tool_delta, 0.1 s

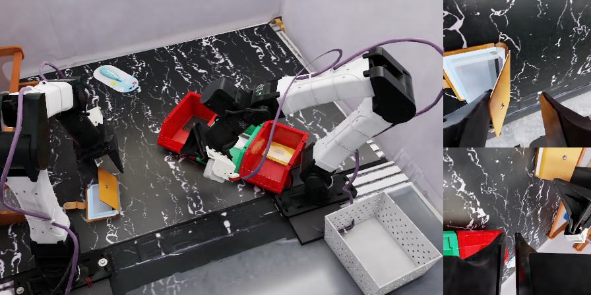R -78 829 746, -67 72 -18, -70 -69 -19, 10. L -270 889 742, 33 94 5, 91 -33 24, 50. Camera 964, 0 74 68, 100 0 0

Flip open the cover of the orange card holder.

R500500500500500500499 L505534500499503497501
